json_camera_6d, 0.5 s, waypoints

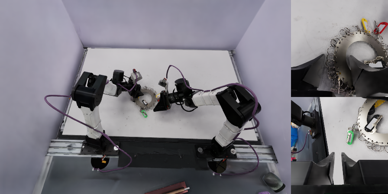R 57 64 881, -93 23 30, 25 -23 94, 19. L -33 -45 1021, 83 -7 55, 43 70 -56, 61. Camera 880, -2 -51 -86
{"right": {"position": [0.057, 0.064, 0.881], "rotation": [-0.284, -0.946, -0.157, 0.246, -0.230, 0.942], "gripper": 0.019}, "left": {"position": [-0.033, -0.045, 1.021], "rotation": [0.352, -0.706, -0.614, 0.434, 0.705, -0.561], "gripper": 0.061}}

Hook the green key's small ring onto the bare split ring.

{"right": {"position": [0.057, 0.064, 0.881], "rotation": [-0.281, -0.946, -0.163, 0.244, -0.235, 0.941], "gripper": 0.018}, "left": {"position": [-0.055, -0.078, 0.950], "rotation": [0.340, -0.683, -0.647, 0.418, 0.726, -0.546], "gripper": 0.062}}
